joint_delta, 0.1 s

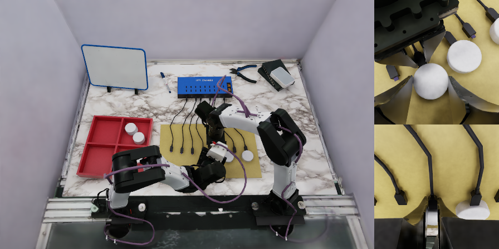R joints 40 112 73 -48 3 42, 241 -74 23, 6 -1 -100, -2 -100 1, 12. L joints -77 110 43 31 -43 -26, 196 -73 32, 80 -42 -42, -47 -88 -1, 48. Camera -162 41 962, 49 0 -87, -1 -100 0

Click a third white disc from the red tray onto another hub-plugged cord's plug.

R496496501522517504488 L498495499529507503491
